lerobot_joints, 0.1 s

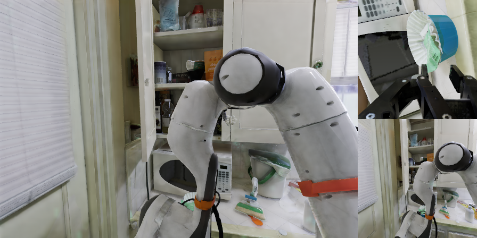R joints 25 23 12 -140 -89 102 84, 479 64 93, 59 -76 -29, -1 34 -94, 33. Camera -78 423 561, 85 -52 -11, -52 -85 0
{"j1.pos": 24.5, "j2.pos": 22.9, "j3.pos": 11.7, "j4.pos": -139.7, "j5.pos": -89.3, "j6.pos": 101.5, "j7.pos": 83.9, "grip.pos": 39}

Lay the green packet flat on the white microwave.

{"j1.pos": 25.4, "j2.pos": 24.1, "j3.pos": 11.3, "j4.pos": -137.5, "j5.pos": -88.2, "j6.pos": 100.0, "j7.pos": 83.0, "grip.pos": 39}
